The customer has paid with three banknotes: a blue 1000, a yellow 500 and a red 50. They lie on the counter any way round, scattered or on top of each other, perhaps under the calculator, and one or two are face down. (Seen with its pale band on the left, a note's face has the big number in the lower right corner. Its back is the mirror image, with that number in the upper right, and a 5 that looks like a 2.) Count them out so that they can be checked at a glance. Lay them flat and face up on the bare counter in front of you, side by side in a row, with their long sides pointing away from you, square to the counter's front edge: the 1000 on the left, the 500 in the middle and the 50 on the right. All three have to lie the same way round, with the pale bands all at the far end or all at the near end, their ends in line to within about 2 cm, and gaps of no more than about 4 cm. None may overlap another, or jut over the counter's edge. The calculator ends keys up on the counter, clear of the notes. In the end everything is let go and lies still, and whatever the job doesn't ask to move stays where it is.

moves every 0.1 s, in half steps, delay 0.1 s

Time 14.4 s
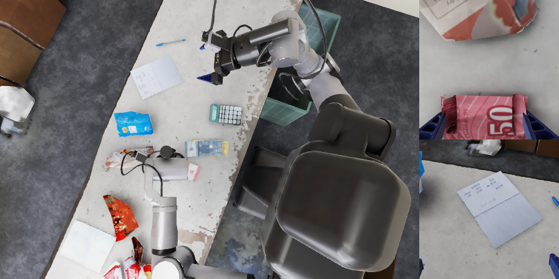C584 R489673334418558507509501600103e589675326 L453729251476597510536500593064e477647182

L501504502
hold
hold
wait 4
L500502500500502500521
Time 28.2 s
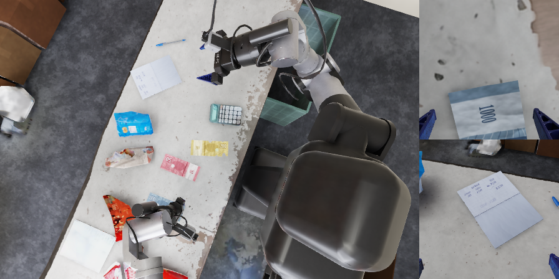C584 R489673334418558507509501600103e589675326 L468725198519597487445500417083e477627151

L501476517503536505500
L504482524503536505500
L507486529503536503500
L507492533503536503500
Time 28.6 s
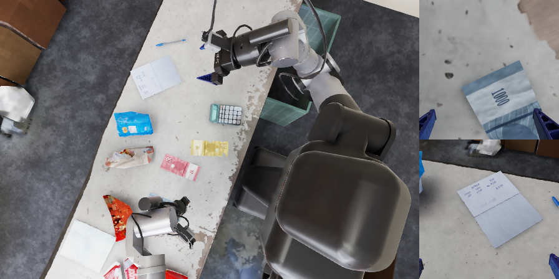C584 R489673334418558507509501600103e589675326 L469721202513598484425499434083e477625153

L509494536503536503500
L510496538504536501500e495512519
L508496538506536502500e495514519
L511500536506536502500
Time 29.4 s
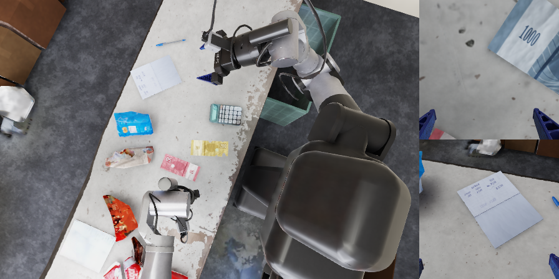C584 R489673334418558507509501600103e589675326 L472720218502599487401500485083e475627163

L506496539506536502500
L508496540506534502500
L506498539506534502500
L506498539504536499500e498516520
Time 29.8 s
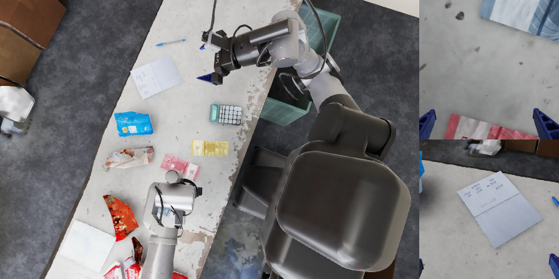C584 R489673334418558507509501600103e589675326 L474720224499599490400500509083e474628167

L506496539504536499500e498518520
L508498538504534499500
L506498537504534499500
L506498537504534499500
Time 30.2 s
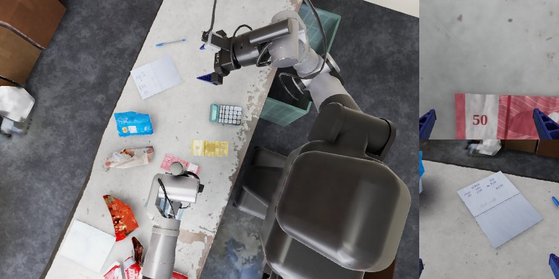C584 R489673334418558507509501600103e589675326 L476720232497600493406500535083e474630172

L506498539504534499500
L506498539505536497500
L506496539505534497500
L506496539505534497500
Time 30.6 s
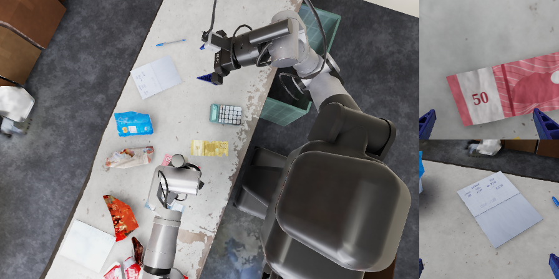C584 R489673334418558507509501600103e589675326 L477720240498600497419500559083e475632177

L506496539505534497500
L504498538505534497500
L505496541505534497500e505518528
L506496539503534497500e506520531
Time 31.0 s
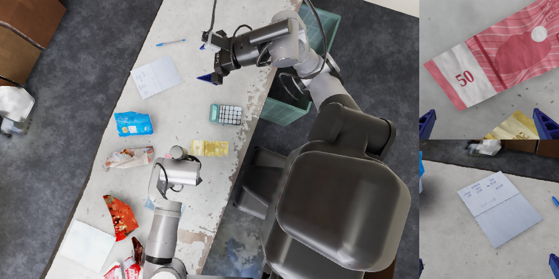C584 R489673334418558507509501600103e589675326 L479720247500600500438499578083e475633183

L509500536501534496500
L506500537501534496500
L504500537503534497500
L504502537503532497500
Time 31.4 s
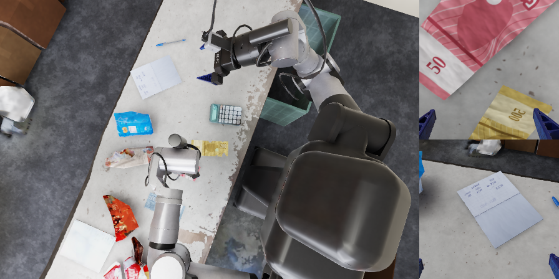C584 R489673334418558507509501600103e589675326 L481721256503600502464499593083e477637191

L505504535501532496500
L504508530501532496500
L502508523501526496500
L503508519499520498500
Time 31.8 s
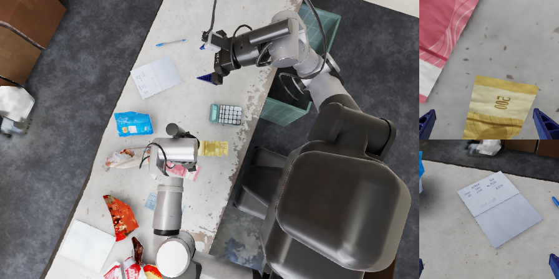C584 R489673334418558507509501600103e589675326 L482722262506600502485499599083e480639197

L502508515501516498500
L501506511501512498500
L500506508501510498500
L502506509501510498500
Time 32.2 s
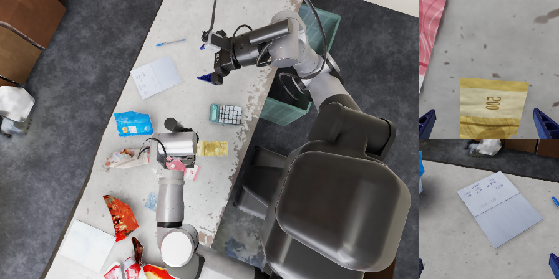C584 R489673334418558507509501600103e589675326 L483724265508600501498499600083e482641201

L500506508499510498500
L502508509499510498500
L500504506
hold
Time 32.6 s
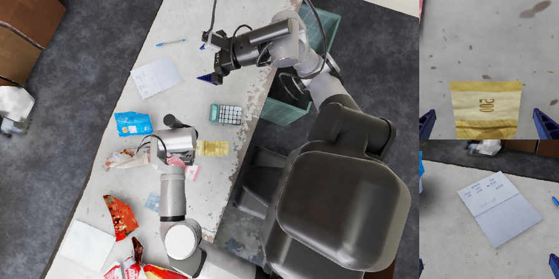C584 R489673334418558507509501600103e589675326 L483726266509600500504499600083e484642204

hold
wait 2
L500504500
L500508500500502500500
L501512498
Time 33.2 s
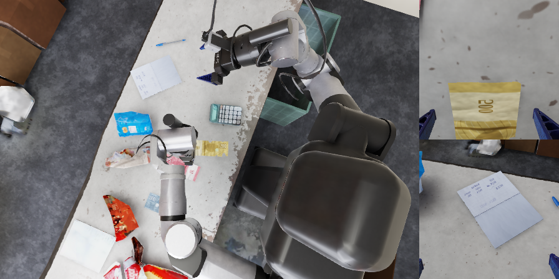C584 R489673334418558507509501600103e589675326 L483726267509600500505499600083e484642204

L501514498
L500514500
L500514500500502500500
L498514499
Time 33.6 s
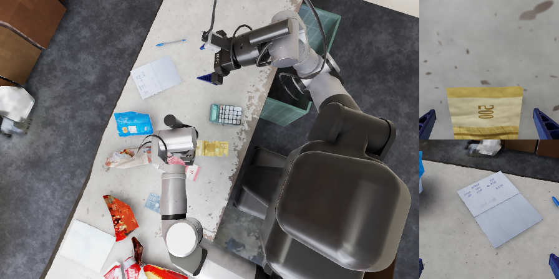C584 R489673334418558507509501600103e589675326 L483728266509600500506499600083e484643205

L500510500
L500508500
L500506500
L499508498
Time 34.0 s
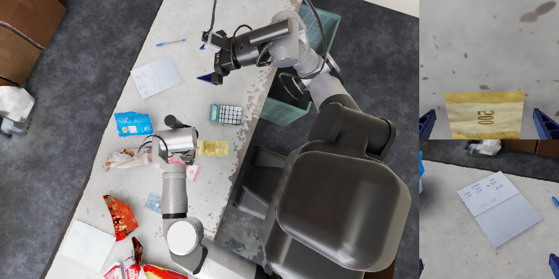C584 R489673334418558507509501600103e589675326 L484730266509600500506499600083e485644205

L498508499
L498508499
L500500500
hold
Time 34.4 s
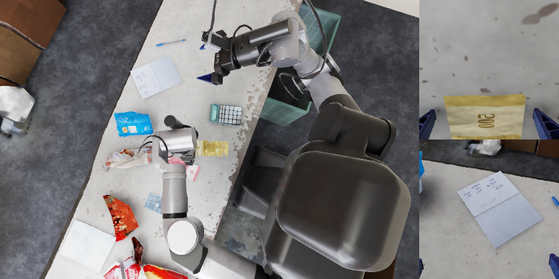C584 R489673334418558507509501600103e589675326 L483730266509600500506499600083e485644205

hold
hold
hold
L498502499500500500460
L498502499500500500460
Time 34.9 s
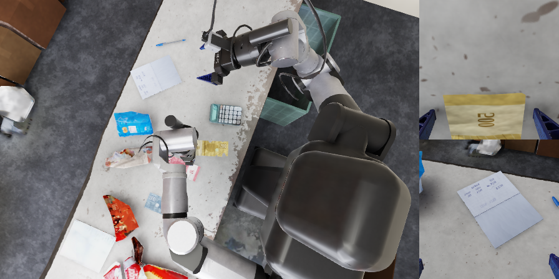C584 R489673334418558507509501600103e589675326 L484730266509600500506499600077e485644205

L498502499500500500470
L500502500500500500477
L500502500500500500477
L500502500500500500477
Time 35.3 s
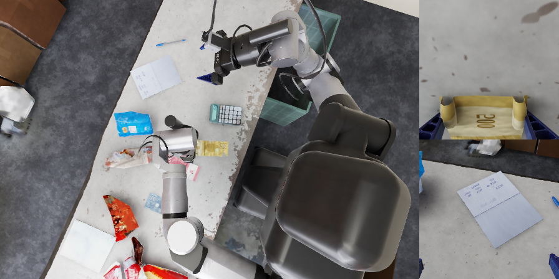C584 R489673334418558507509501600103e589675326 L484730266509600500506499600064e484644205

L497456495501504513490
L495408488502506523490
L501428496502508515490
L504476501501506504490
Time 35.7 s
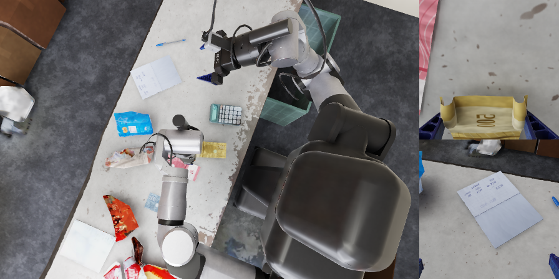C584 R489673334418558507509501600103e589675326 L483719265499600501508499600064e482638202

hold
hold
hold
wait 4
L495470496502504515490
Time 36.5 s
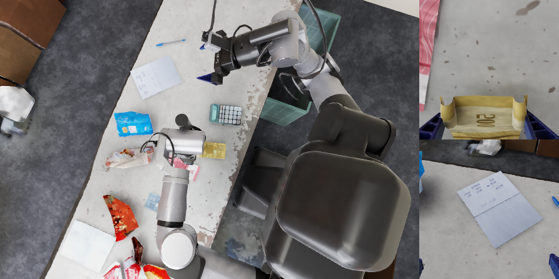C584 R489673334418558507509501600103e589675326 L483719265499600501509499600064e481634201

L486440492504508530490
L482430491504510537490
L478436488504508537490
L475440485505510535490
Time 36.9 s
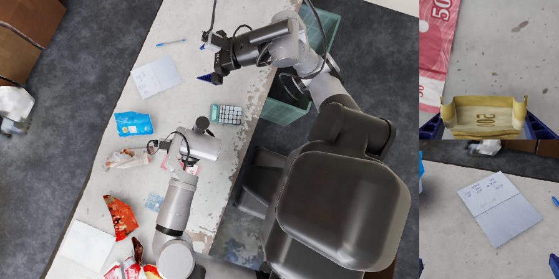C584 R489673334418558507509501600103e589675326 L479708264478598504513499599064e481627199

L471444484505510535490
L466452480505508535490e497474481
L463458477507508535490e496480478
L459466474507508535490
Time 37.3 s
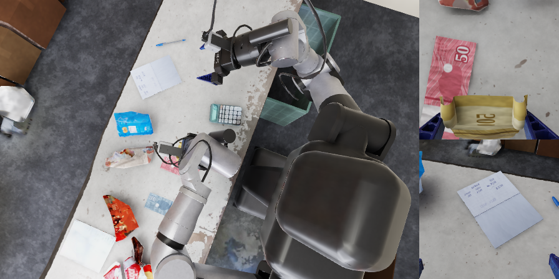C584 R489673334418558507509501600103e589675326 L472697260454588510519499598064e480619195

L456472471505508535490
L451480468507508533490
L448486465507508533490
L445492460505506533490
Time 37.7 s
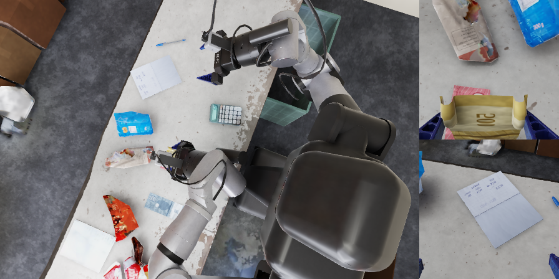C584 R489673334418558507509501600103e589675326 L462690255433572518525499597064e479616189

L443498459507506533490
L441502459507506533490
L443506457508506531490
L441510457508506531490
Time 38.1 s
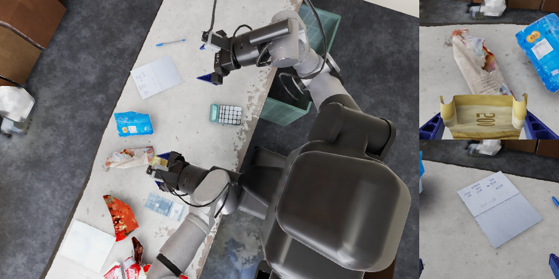C584 R489673334418558507509501600103e589675326 L449688248418551527531499595064e477619181

L442514455508506531490
L450520455508504529490e488566447
L459524453507504527490e491578442
L484532452505502518490
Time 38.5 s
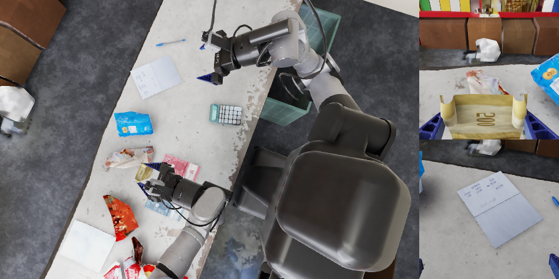C584 R489673334418558507509501600103e589675326 L438689241410527535536499593064e475628173

L504528455504500514490
L531528465502500507490e504560470
L550532470e507566467
L558534470496500491490
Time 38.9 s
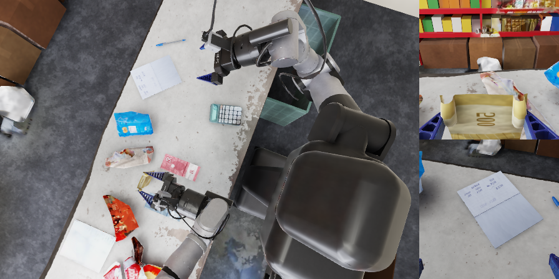C584 R489673334418558507509501600103e589675326 L440693234409518537537501593064e475639166

L561534473496500484490
L539522486497500489490e509538474
L537530487494500486490e513542462
L546540477492498477490
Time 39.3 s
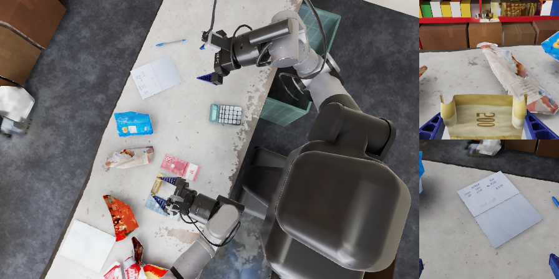C584 R489673334418558507509501600103e589675326 L451700229411527536537501593064e477648161

L535530485495500482490
L530530488495500482490e512526470
L540548484490500475490e516534465
L531540486495498480490
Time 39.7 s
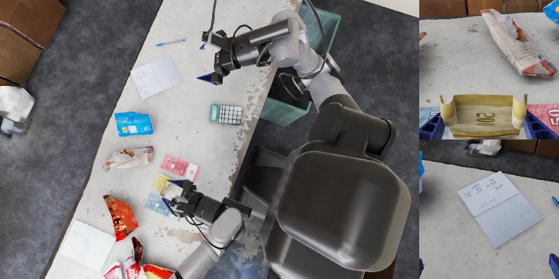C584 R489673334418558507509501600103e589675326 L458706226415541534538501593064e478652157

L526536489497500482490
L531546486493500479490
L531544486493500481490
L516522494496500491490e509520490
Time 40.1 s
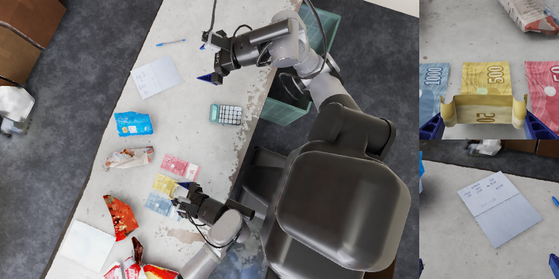C584 R489673334418558507509501600103e589675326 L464715223422554532538500593064e480655154

L515520498498500493490e511522489
L516524494498498491490
L516526494496500491490
L511520497498500493490
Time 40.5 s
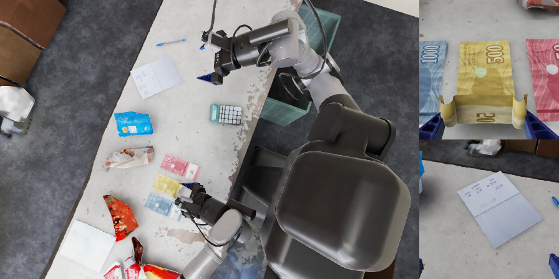C584 R489673334418558507509501600103e589675326 L468720222425559530538500593064e481658153

L509516496500500494490
L509514496499500496490
L505514495497498495490
L507514496
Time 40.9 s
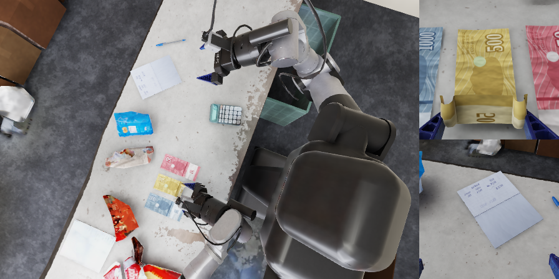C584 R489673334418558507509501600103e589675326 L470723221428563529538500593064e482659152

L505512497499500496490
L505512495
L501508496e506510493
L501506496
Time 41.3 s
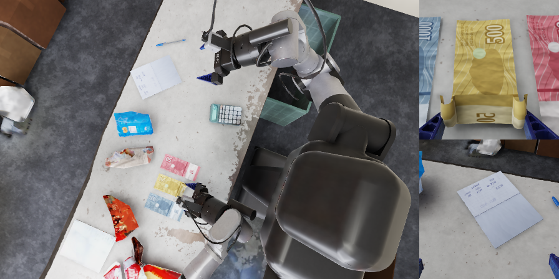C584 R489673334418558507509501600103e589675326 L471724221429564529538500593064e482659152

hold
hold
hold
L500502500500498500525
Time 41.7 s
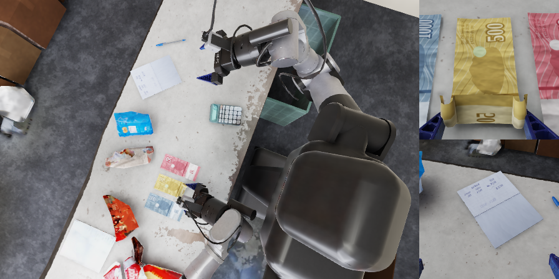C584 R489673334418558507509501600103e589675326 L471725221429564529538500593064e483660152

L500500500500498500525
L500500500500500500519
hold
hold
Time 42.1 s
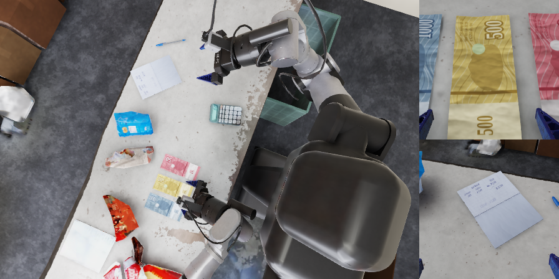C584 R489673334418558507509501600103e589675326 L471725221429564529537500593087e483660152

hold
hold
L495458503494500486500
L491416504489500472500
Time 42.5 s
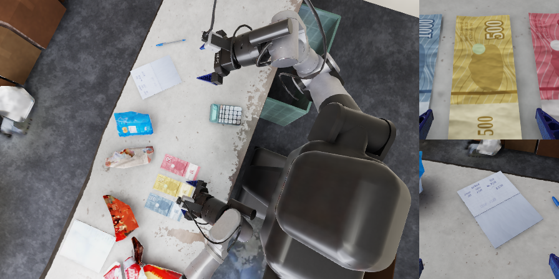C584 R489673334418558507509501600103e589675326 L471725220431567527537501593088e482658152

L475388522495500474500
L474400520493500473500
L467406520493500471500
L466412519492498471500
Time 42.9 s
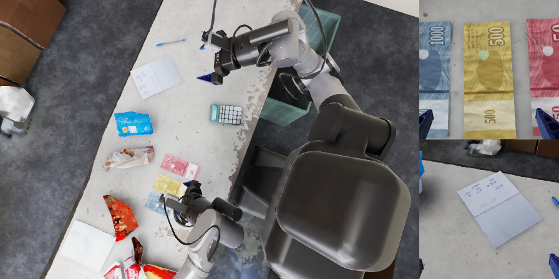C584 R489673334418558507509501600103e589675326 L469707221449584520538501593088e478639150

L464416517491498473500
L466416518492498471500
L475448510496496484500
L485480508
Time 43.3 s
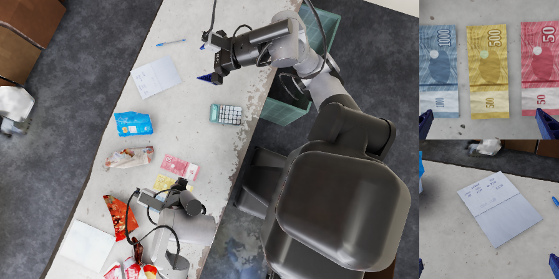C584 R489673334418558507509501600103e589675326 L464692223468594513538500593088e477627151

hold
hold
hold
hold
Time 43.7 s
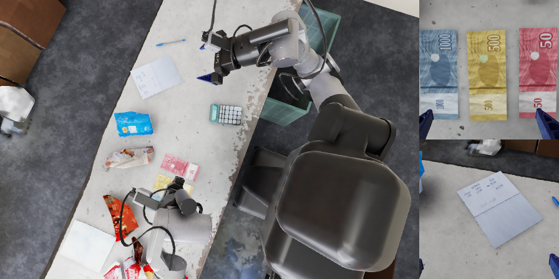C584 R489673334418558507509501600103e589675326 L463691224468594513537500593088e477627152

hold
hold
hold
hold
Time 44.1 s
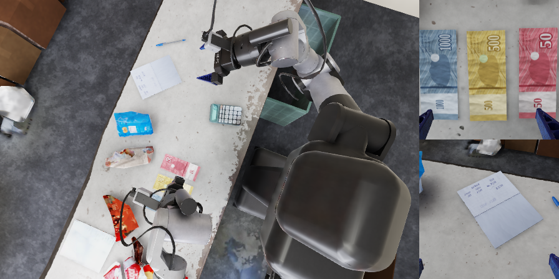C584 R489673334418558507509501600103e589675326 L463691224468594513537500593088e477627152

hold
hold
hold
hold
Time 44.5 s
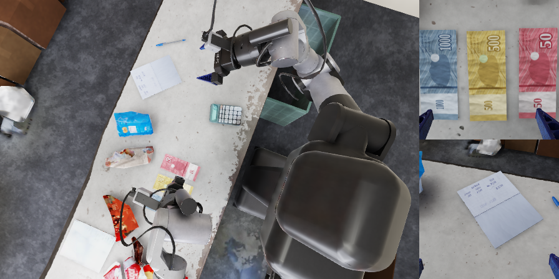C584 R489673334418558507509501600103e589675326 L463691224468594513537500593088e477627152

hold
hold
hold
hold
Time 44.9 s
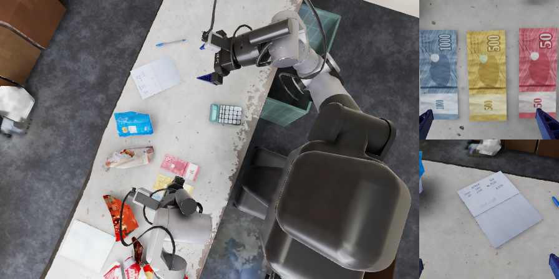C584 R489673334418558507509501600103e589675326 L463691224468594513537500593088e477627152

done
